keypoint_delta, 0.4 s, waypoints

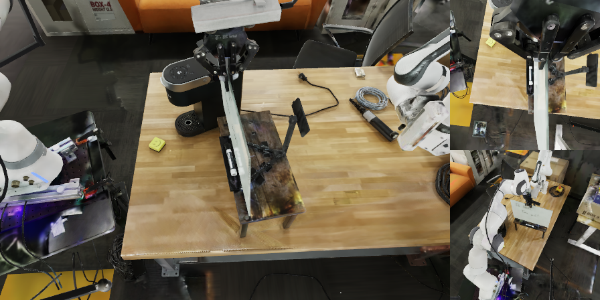R 8 408 435, 9 96 -25, 98 -4 17, 6. Camera 952, 0 84 55, 100 0 0

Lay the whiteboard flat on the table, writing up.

R455497488469499509457501489
